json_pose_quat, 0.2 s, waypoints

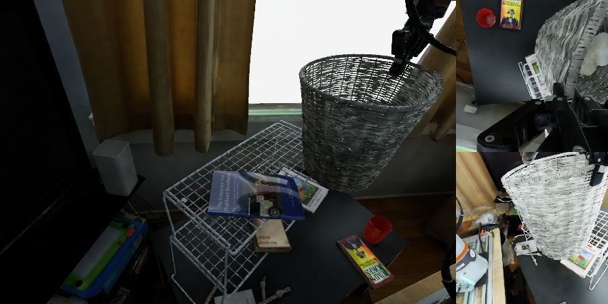R 442 -154 685, -5 8 -100, -13 99 9, 10. Camera 26 450 871, 73 -30 -61, -34 -94 5
{"arm": {"position": [0.442, -0.154, 0.685], "rotation": [0.023, 0.067, -0.997, -0.044], "gripper": 0.010}}

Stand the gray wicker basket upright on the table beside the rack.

{"arm": {"position": [0.360, -0.152, 0.686], "rotation": [0.005, 0.063, -0.996, -0.056], "gripper": 0.000}}
